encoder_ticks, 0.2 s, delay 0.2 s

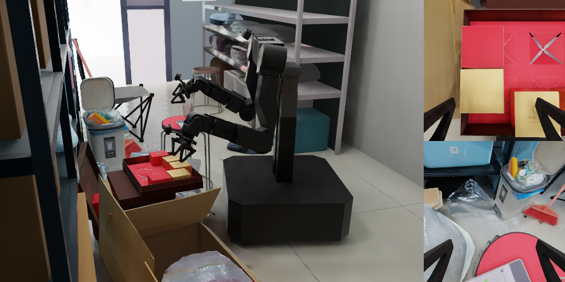R joints -9 8 1 -113 3 1 64, 580 -247 219, 84 -12 -52, -2 -98 19, 99. L joints 10 -14 13 100 4 8 -85, 527 393 126, 42 24 -87, 37 -93 -8, 100. Torso joints 220. Base. Camera 426 2026 790, -2 -94 -34, -100 3 0
1949,2137,2061,762,2085,2056,2777,99,2157,1888,2200,3191,2090,2137,1081,100,220,0,0,2048

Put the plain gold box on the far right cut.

1949,2137,2061,762,2085,2056,2777,99,2165,1868,2215,3143,2111,2123,1092,99,220,0,0,2048
